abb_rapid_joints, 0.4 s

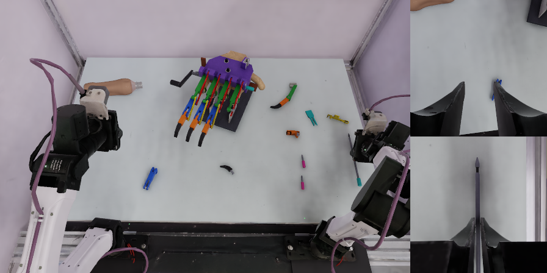R joints -35 87 43 -10 -21 -25, 307 -464 48, 66 -3 -75, -5 -100 -1, 6. L joints -4 47 63 -49 2 0, 244 283 276, 84 -11 -54, -11 -99 2, 36. Camera -174 18 958, 51 2 -86, 2 -100 -1
T_ROB_R: MoveAbsJ [-34.9,87.2,43.4,-9.7,-20.7,-24.6], vmax, fine, tool0;
T_ROB_R: g_MoveTo 5.5;
T_ROB_L: MoveAbsJ [-4.3,47.3,63.3,-48.8,1.6,0.3], vmax, fine, tool0;
T_ROB_L: g_MoveTo 36.2;

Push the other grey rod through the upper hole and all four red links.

T_ROB_R: MoveAbsJ [-34.9,86.3,44.2,-9.8,-20.7,-24.5], vmax, fine, tool0;
T_ROB_R: g_MoveTo 0.0;
T_ROB_L: g_MoveTo 36.0;
